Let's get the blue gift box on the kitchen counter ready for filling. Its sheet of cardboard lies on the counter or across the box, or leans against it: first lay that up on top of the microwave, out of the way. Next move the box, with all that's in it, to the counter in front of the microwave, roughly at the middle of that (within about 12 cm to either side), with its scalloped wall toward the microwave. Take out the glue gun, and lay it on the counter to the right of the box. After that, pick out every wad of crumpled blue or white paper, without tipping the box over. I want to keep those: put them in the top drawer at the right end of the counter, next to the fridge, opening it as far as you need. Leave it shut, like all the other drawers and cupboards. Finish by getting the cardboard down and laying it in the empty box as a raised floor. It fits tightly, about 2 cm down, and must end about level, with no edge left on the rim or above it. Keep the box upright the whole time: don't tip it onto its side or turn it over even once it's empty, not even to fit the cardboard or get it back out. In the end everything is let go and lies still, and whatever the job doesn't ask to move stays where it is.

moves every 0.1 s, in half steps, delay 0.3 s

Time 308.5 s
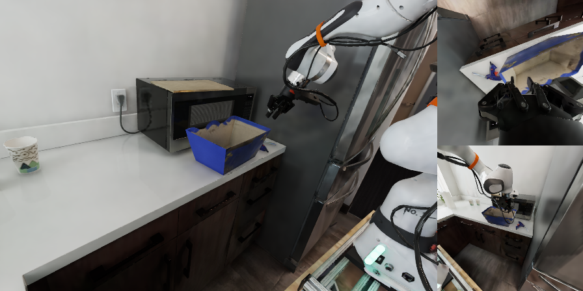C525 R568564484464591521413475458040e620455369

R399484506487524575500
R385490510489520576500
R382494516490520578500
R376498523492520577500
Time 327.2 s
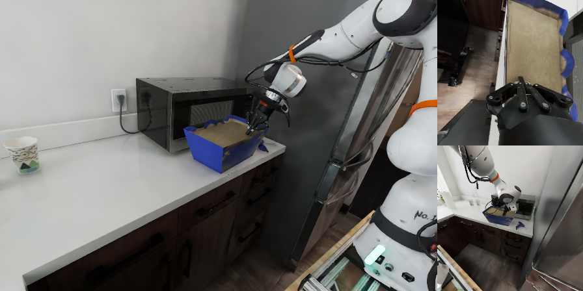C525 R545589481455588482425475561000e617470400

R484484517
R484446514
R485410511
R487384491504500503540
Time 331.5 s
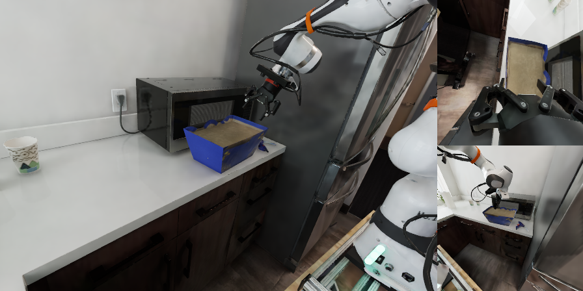C525 R541562464454587484426472561088e618457375

hold
hold
hold
hold
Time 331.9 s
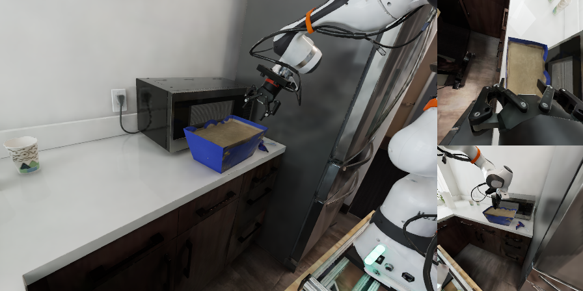C525 R541562464454587484426472561088e618457375

hold
hold
hold
hold
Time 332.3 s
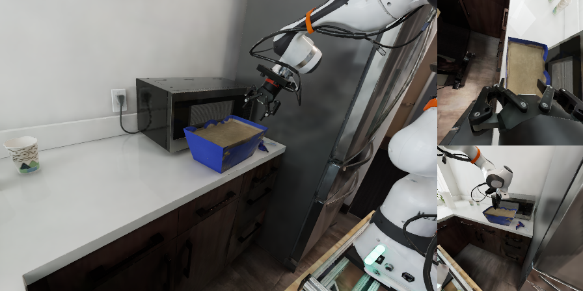C525 R541562464454587484426472561088e618457375

done
